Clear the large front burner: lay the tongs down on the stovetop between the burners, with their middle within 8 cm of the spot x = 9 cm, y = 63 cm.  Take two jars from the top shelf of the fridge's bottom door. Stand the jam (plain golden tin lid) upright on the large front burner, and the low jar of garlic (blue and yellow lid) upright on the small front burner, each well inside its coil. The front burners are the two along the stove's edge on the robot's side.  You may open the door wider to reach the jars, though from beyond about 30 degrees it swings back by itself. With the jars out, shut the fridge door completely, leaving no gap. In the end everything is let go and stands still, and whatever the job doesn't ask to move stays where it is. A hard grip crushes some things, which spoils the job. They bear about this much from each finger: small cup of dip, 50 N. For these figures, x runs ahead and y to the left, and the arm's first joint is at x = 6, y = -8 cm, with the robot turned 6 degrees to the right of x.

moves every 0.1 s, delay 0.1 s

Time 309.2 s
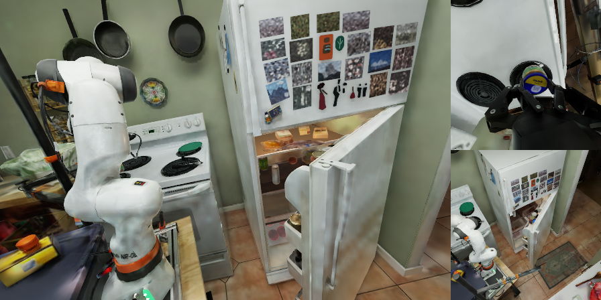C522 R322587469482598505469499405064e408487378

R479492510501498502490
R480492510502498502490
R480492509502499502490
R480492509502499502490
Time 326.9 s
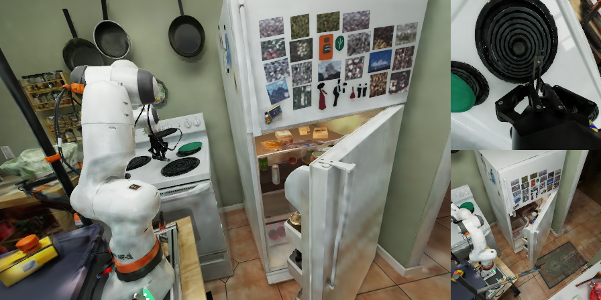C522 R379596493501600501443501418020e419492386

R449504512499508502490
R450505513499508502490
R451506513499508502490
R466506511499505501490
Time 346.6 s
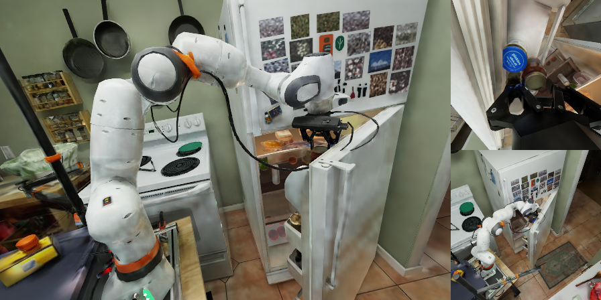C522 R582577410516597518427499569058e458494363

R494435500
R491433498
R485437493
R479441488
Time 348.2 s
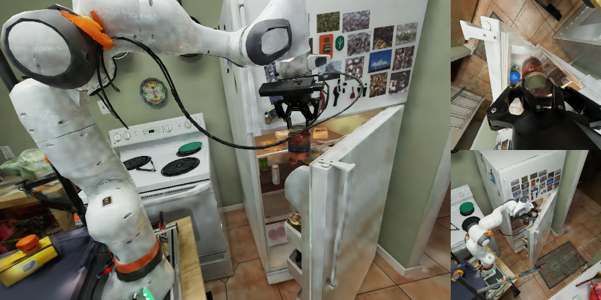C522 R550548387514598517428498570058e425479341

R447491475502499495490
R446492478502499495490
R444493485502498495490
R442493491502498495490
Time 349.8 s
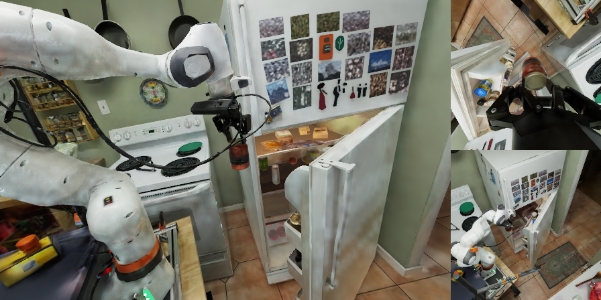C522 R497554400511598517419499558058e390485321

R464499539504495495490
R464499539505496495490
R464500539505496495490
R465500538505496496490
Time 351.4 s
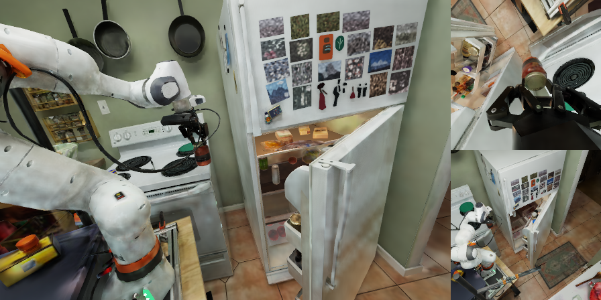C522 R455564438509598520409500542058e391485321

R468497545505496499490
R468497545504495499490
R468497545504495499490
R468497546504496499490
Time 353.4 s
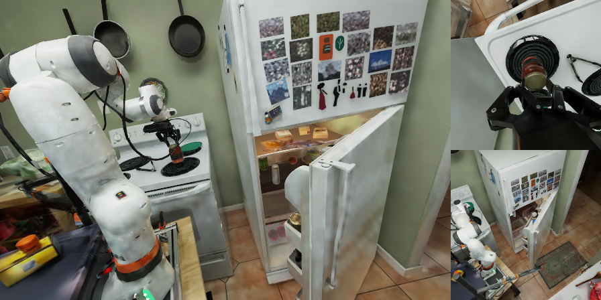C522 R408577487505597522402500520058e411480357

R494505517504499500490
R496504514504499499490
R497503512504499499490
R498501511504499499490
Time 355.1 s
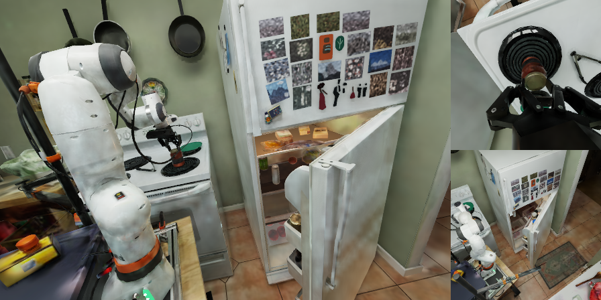C522 R406585492504597525402499519058e416482364

R501497499
R502497498
R502497498
R502497498
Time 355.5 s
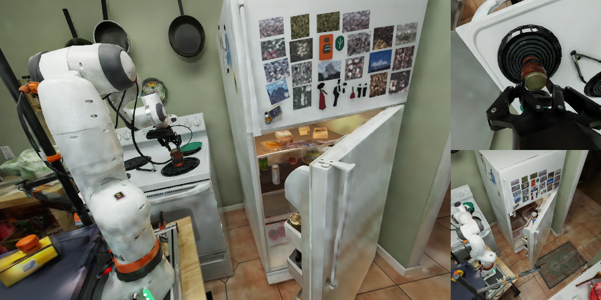C522 R406585492504597525402499519058e416481364

R501497499
R500497499
R500498500
hold
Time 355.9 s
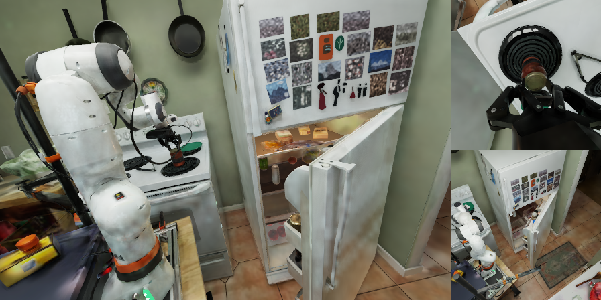C522 R406584492505597526402500520058e415481363

hold
hold
hold
R499500500499499500521
R499500500499499500521
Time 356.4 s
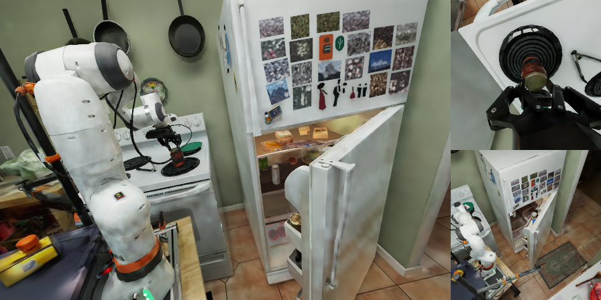C522 R406584492505596526402500520058e415481363

R499500500499499500521
R499501499499499500513
R499505498
R499507497
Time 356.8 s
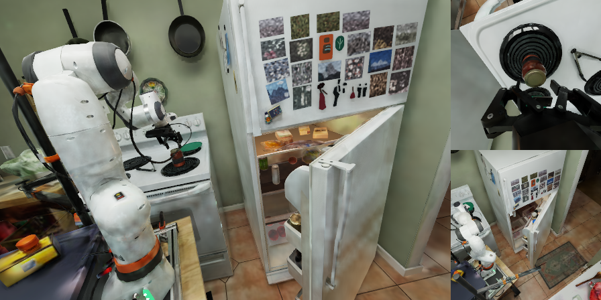C522 R406582492506596527402500520079e415481362

R499507497
R499507498
R498506499
R498504500
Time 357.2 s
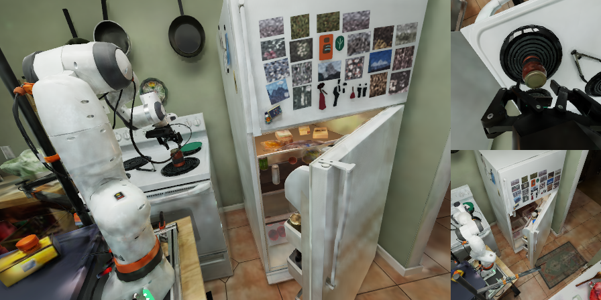C522 R406583492505597525402500520079e415481363

R499503500
hold
hold
hold
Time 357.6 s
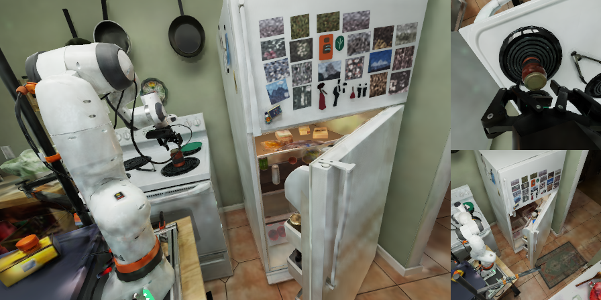C522 R406584491505597525402500519079e415481363

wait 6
R501487496
R502475492
R510468482
R518465472
R528472463501501499500
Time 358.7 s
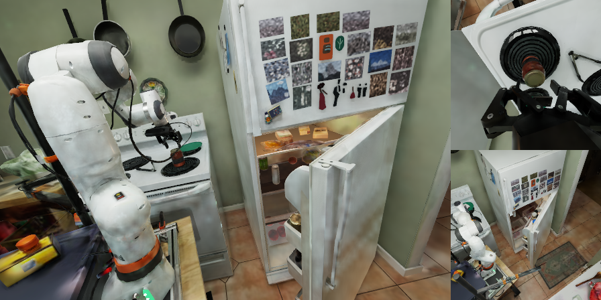C522 R407578490503597526402499518079e412480359

R533482457
R536491453
R536495451
R535495452
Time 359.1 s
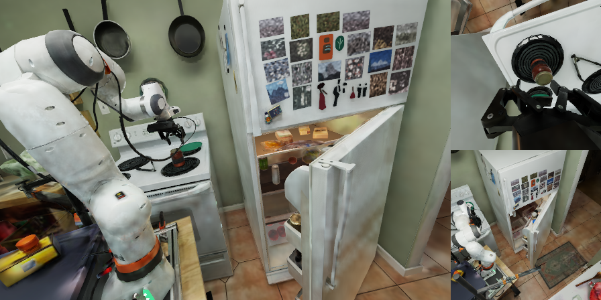C522 R417573481504596527402499518079e405479348

R534495453501501499500
R533494453
R533495453
R532495453
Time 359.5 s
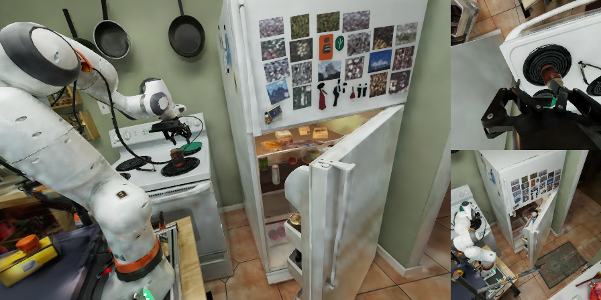C522 R429571470506596528402501518079e400480339

R531495454
R530495455501501501500
R529496456
R529496456
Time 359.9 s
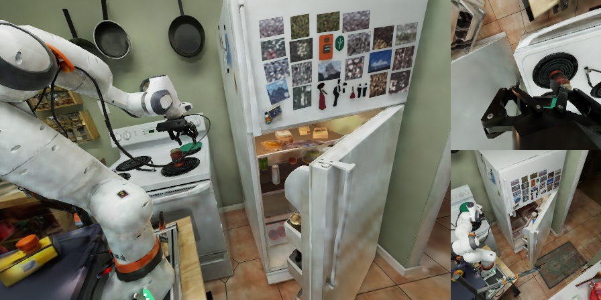C522 R440569459506596528402501519079e397481331

R529496456501500501500
R528496457
R528496457502500501500
R528496458
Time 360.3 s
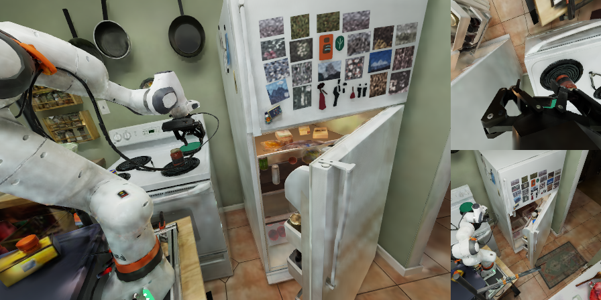C522 R451568448507596529402501519079e395483324

R529496458
R530496458
R531496458501501501500
R532497458
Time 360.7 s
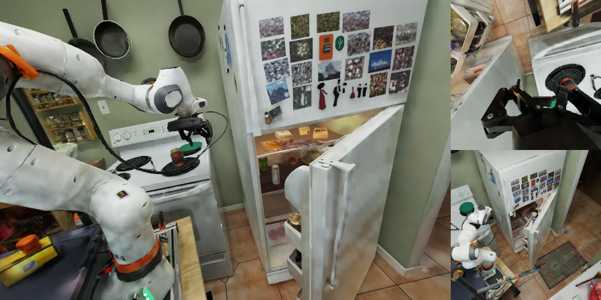C522 R460566438506595531402500519079e393485318

R533497457501500500500
R533497457
R533497458
R533497459
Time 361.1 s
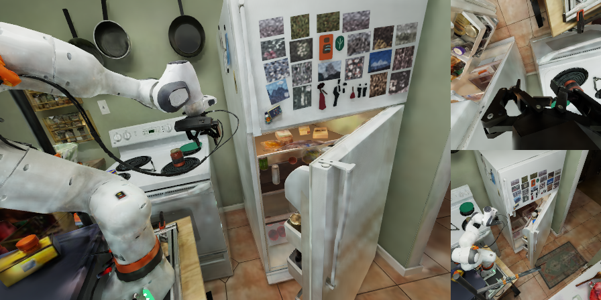C522 R471564428505595532402499519079e391487315

R533497460500500499500
R533497460
R534496461501500499500
R535496462
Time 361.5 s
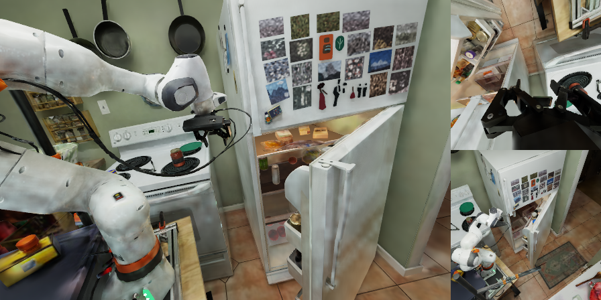C522 R482563417506594533402500519079e391487313

R535495463501499500500
R536494464
R538493466501499501500
R540493467501499501500
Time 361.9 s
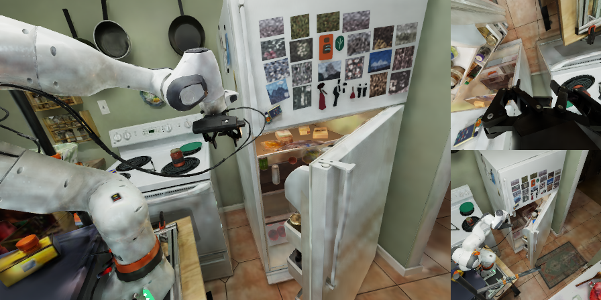C522 R492561407507593536402500518079e391487313

R542494469501499501500
R543495469501498501500
R543495470
R544495470500498501500
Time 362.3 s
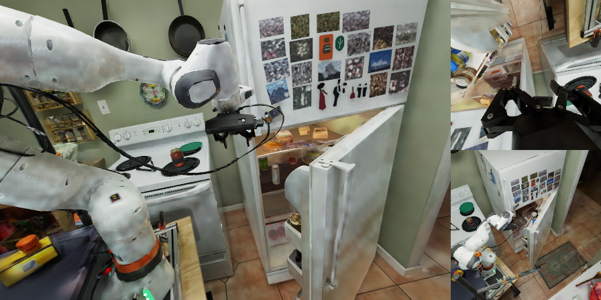C522 R503559398507592539401500517079e395486313

R545495471501498501500
R546495471
R546496473501498501500
R546495475502497501500
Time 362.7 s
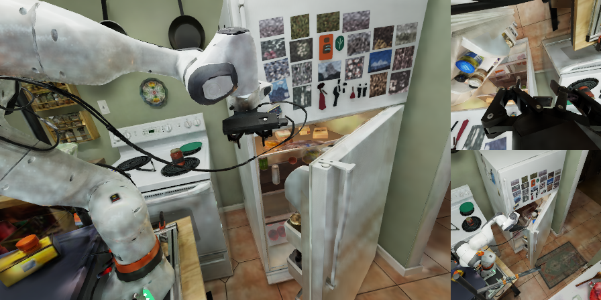C522 R516558389507591541401501516079e401484315

R546495478503497501500
R546494480504497502500
R547494481504497502500
R548494482504497502500
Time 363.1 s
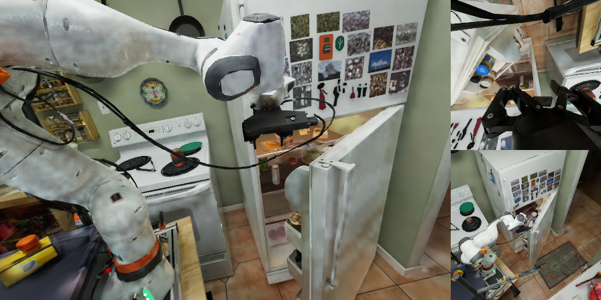C522 R528557381507589545401501514079e409482319

R549494482504497501500
R549494482504497501500
R549494481503497501500
R550494481503497501500
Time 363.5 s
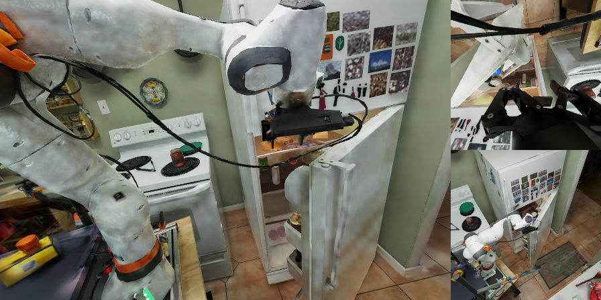C522 R540555374506587549401500511079e419480324

R551494481503496501500
R552494481503496501500
R553495480502496500500
R554495480501497500500
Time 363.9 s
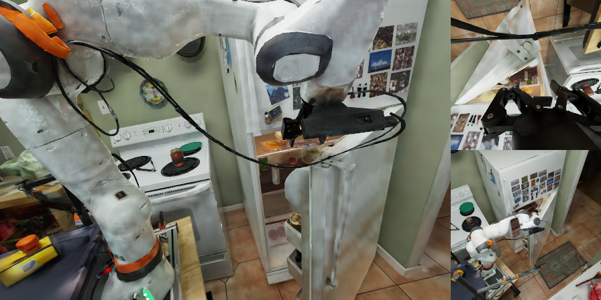C522 R553553367504584555400499509079e431481334

R554496480501497500500
R554499479501497500500
R555502477501496500500
R555510479501496500500
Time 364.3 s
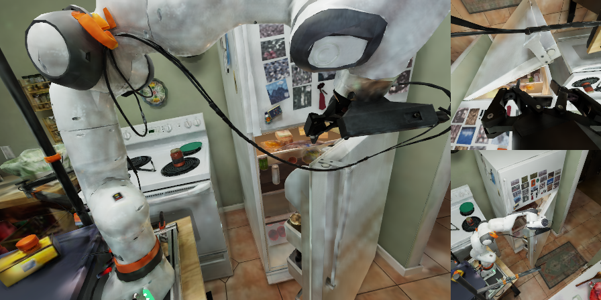C522 R565550361504581559400500507079e446485346

R555517482502497500500
R552528489503497501500
R548535494504497501500
R543541498504498501500
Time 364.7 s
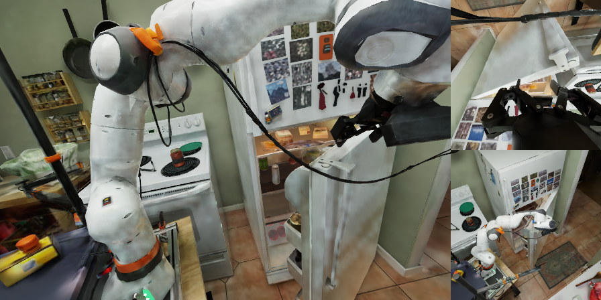C522 R578555357504579562400501505079e462494351

R539544501505498501500
R536543503506499501500
R526535508505499501500
R517528512505499500500
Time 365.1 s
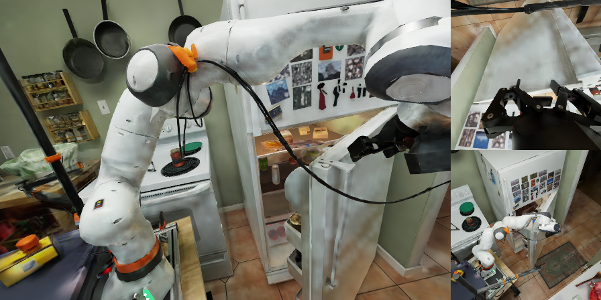C522 R588568357503576565400500505079e473502351

R506515517504499500500
R499506520503500499500
R494501521
R490500522502501499500
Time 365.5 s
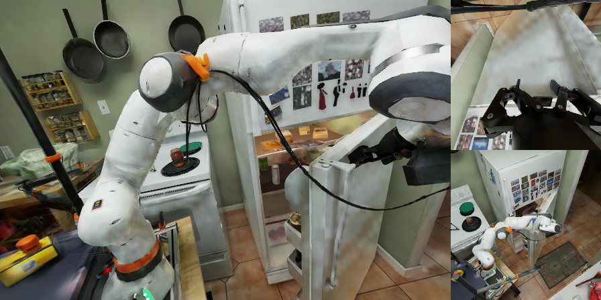C522 R588572362501575566400499503079e475504352

R482500527503502499500
R474500533504502500500
R468500540504502500500
R463500546504503501500
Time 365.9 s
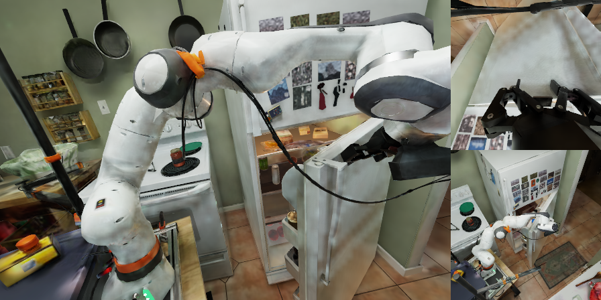C522 R586572368503575566400501504079e470501355

R460500548505503501500
R459500550505503501500
R459500549505504502500
R460500547504505502500
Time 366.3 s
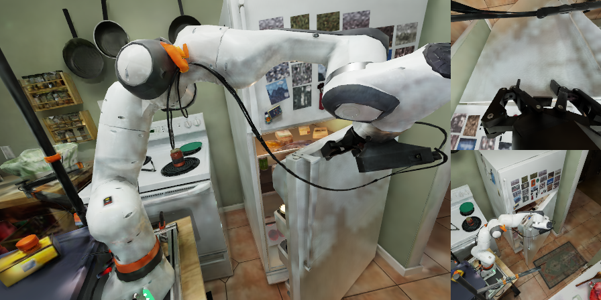C522 R578572381504573568400502504079e461494357

R462500546504505502500
R464500545504505502500
R465500544504504501500
R467500545504504501500
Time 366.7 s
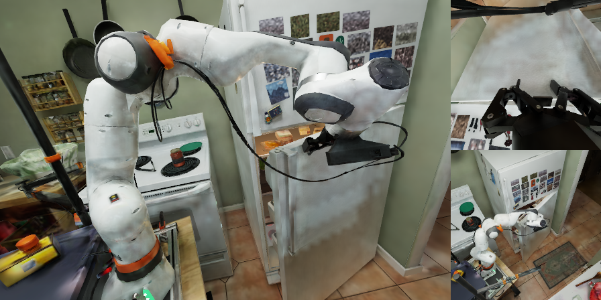C522 R570573395505572570400501506079e453489357

R469500545503504501500
R470499545503505502500
R472499546503505502500
R473499547504505502500
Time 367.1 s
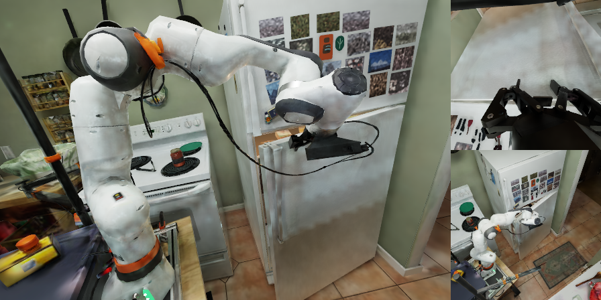C522 R564573408507571570400502508079e447486356

R475499548504504502500
R478499548504505502500
R481499545504505502500
R484499539503505502500
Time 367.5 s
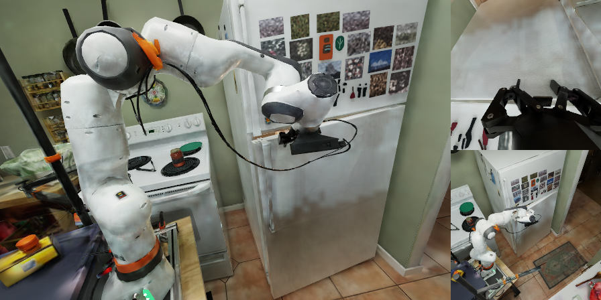C522 R558573422508569572400502509079e444485356

R486499532503504502500
R489499522503504501500
R492499516503504501500
R493499513502504501500
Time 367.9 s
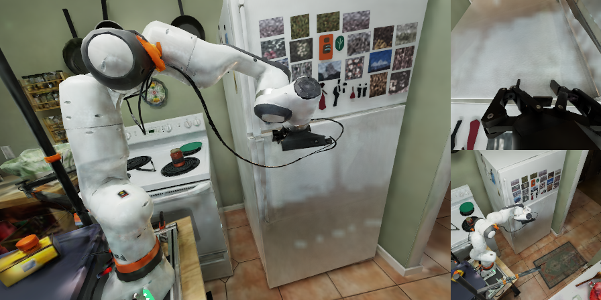C522 R556573431508568572401501510079e443485358

R493499511502504502500
R493499511502504502500
R493499511502504502500
R494499510502504501500
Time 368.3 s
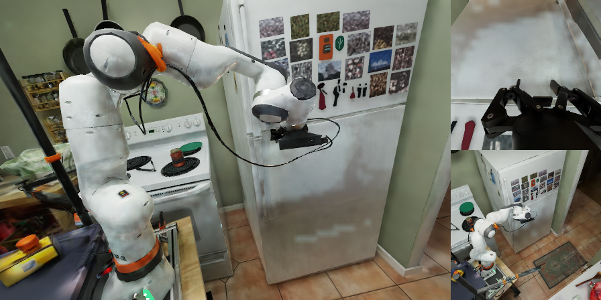C522 R555573435508568573401501510079e443485358

R494500510502504501500
R495500508502504502500
R495500505501504502500
R495500505502503502500
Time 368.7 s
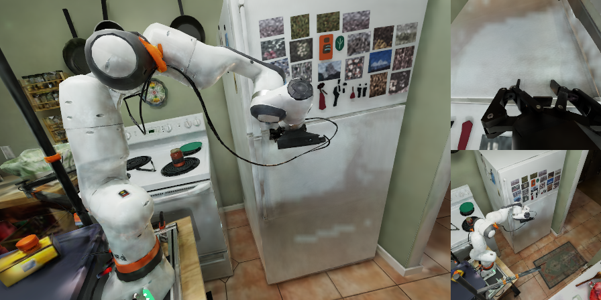C522 R555573436509568573401502511079e442485359

R495500505502503502500
R495500505502503502500
R495500505502503502500
R495499505501503502500
R495499505
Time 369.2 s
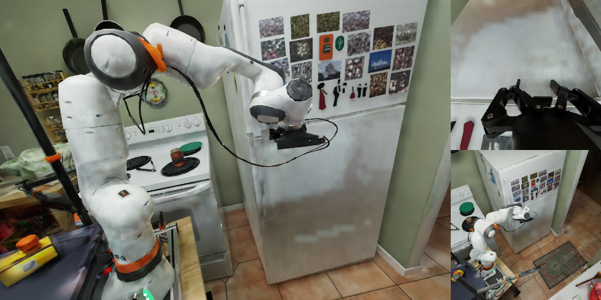C522 R555573436510567573401501513079e442485358

R495499506
R495499506
R495499506
R495499506
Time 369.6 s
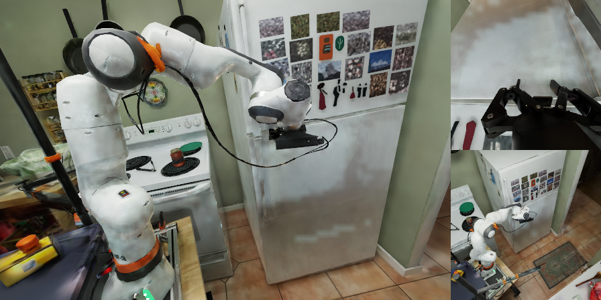C522 R555573436511567573401500515079e441484358

R495499506
R495499506
R495488489497500501509
R494478471494501502509
R495467453491502502507
R497460436489503501500
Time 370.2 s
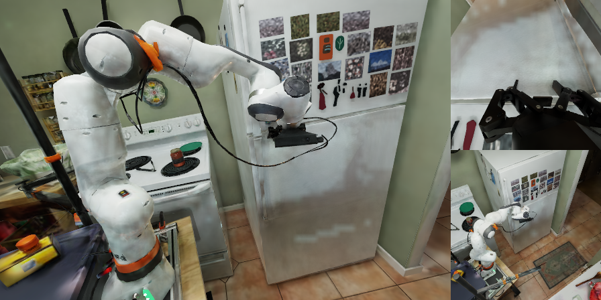C522 R554568431511572569401500517088e439483353

R498467441491503501500
R496478452493502502500
R494492469495500502500
R496503479496499502500
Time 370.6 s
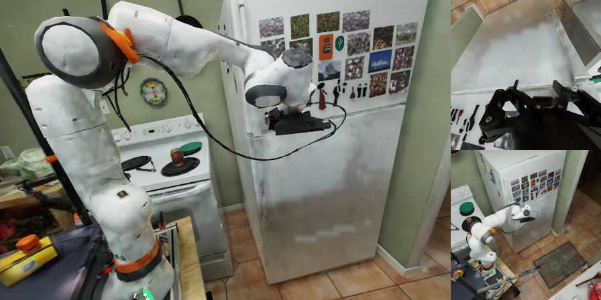C522 R554559421514574565402501520088e434481347

R498507485496499502500
R499508486497499502500
R500506486497499502500
R501505487497499501500
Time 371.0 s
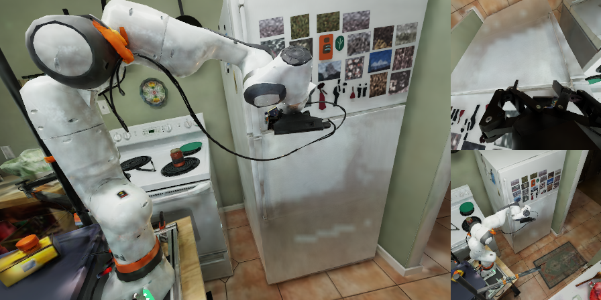C522 R553560420513575565402500520088e433480345

R502504488497499501500
R502502491
R502501495
R502499499
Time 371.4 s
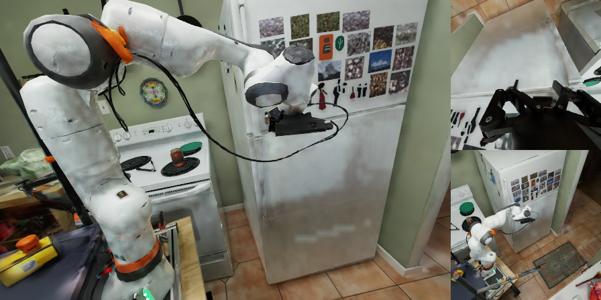C522 R553561417512577563402500519088e433480345

R502499501
R502498502
R502498502
R502499502
R502500502
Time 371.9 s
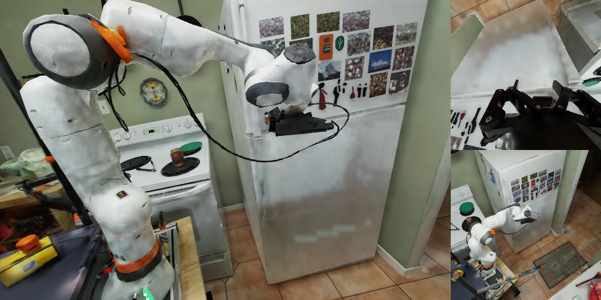C522 R553561417512577563402500519088e433480345

R501501502
R501501501
R501501501
hold
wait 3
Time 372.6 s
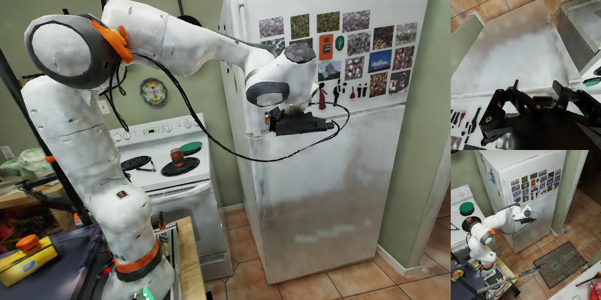C522 R553561417512577563402500519088e434480345

hold
hold
hold
hold
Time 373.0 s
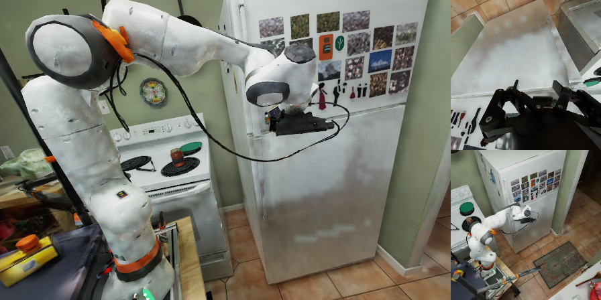C522 R553561417512577563402500519088e434480345

hold
hold
hold
hold
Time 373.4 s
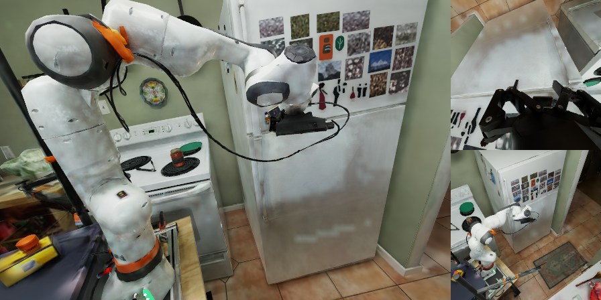C522 R553561417512577563402500519088e434480345

done
